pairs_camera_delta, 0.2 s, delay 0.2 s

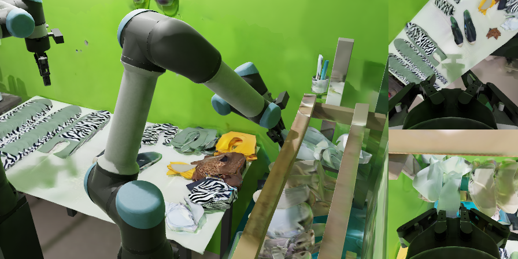R 310 43 1386, 50 82 27, -35 48 -80, 25. L -516 -176 1389, 0 86 52, 44 46 -77, 85. Camera 937, 0 -86 -52

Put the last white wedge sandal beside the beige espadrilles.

R: rotation rx=+0.0 ry=+0.0 rz=-0.1 grip=+47 | L: position x=+0 y=+0 z=+0
